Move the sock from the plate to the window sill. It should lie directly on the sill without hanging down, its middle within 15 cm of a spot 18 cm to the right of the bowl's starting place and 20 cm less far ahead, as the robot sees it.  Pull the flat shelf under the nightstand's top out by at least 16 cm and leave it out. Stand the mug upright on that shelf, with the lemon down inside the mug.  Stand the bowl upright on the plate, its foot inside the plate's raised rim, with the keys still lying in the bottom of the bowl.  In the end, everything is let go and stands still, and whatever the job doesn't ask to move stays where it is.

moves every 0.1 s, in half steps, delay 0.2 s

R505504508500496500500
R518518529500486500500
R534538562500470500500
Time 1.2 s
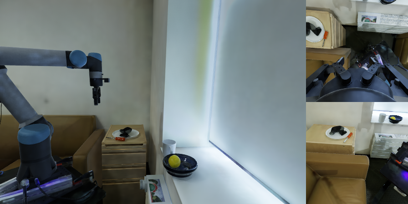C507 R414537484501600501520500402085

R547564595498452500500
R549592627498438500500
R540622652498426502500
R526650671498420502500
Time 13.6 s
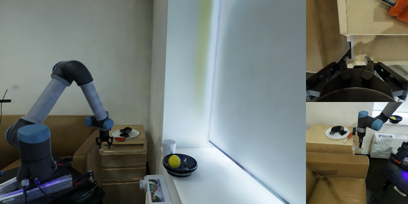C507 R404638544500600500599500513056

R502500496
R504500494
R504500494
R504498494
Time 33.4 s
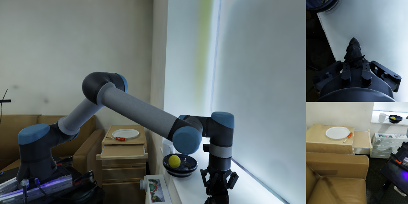C507 R563606379500600500599500489025

R510528505
R508528505
R508530503
R508528503
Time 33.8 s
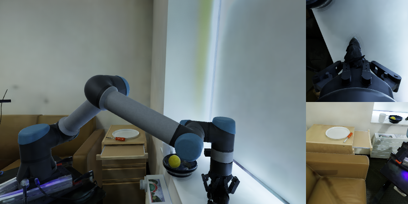C507 R565611380500600500599500489025

R506520504
R504508504
R500500504
R500500504500500500520
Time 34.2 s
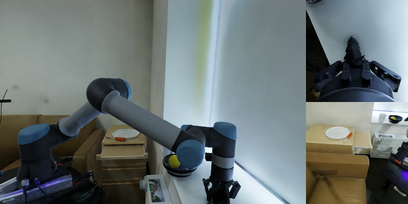C507 R566615380500600500599500489025

R500500504500500500520
R500498504500500500540
R500498504500500500534
R500490502500500500534
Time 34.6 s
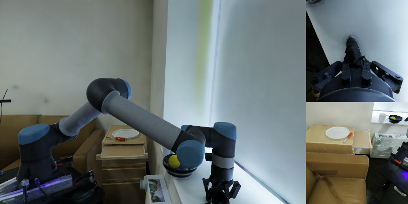C507 R566615380500600500599500488038

R500482500500500500522
R500470500500500500517
R502462500500500500508
R502456498
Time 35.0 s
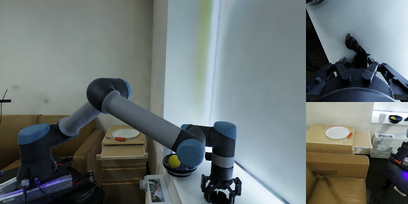C507 R566615380499600500599501488076

R502456498
R502454498
R502454498
R502464498
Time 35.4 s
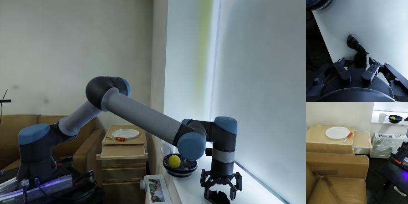C507 R566610380499600501599501488082

R502476498
R504484498
R504486498
R502490498
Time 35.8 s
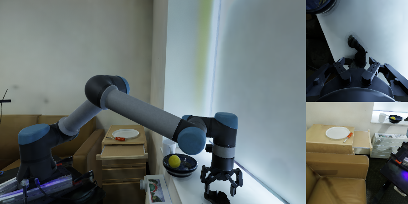C507 R566606380499600500599501488082

R500496500
hold
hold
hold
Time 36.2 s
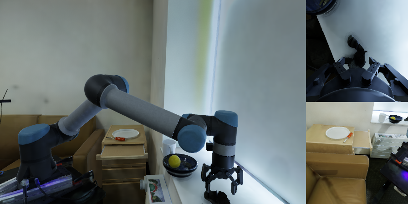C507 R566604380500600500599500488082

R496498522500498500500
R483496581500490500500
R463492661500480500500
R433490727500470500500
R401490759500466500500
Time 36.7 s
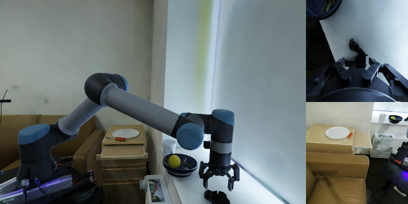C507 R565604388500600500600500492082

R375492761500464500500
R365494734500466500500
R376498685500472500500
R412498616500482500500
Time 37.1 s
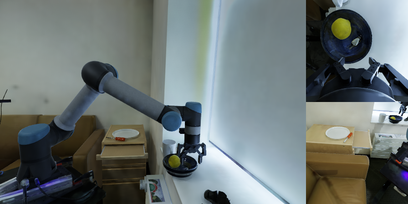C507 R547602433500600500599500513082

R457500553500492500500
R489500513
hold
hold
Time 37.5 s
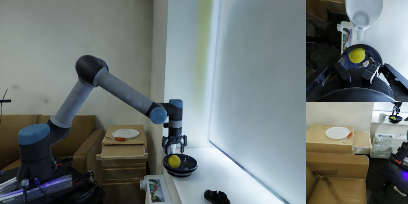C507 R533602452500600500597500523082

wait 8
R500512498
R502520496
R504530496
R504532496
R502534496
R500534496
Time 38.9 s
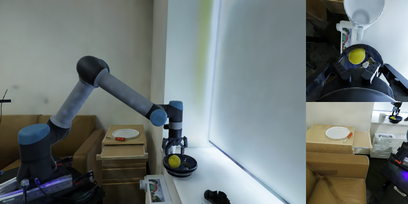C507 R533605452500600500597500523082

R500532496
R500532496
R500528496
R498524496
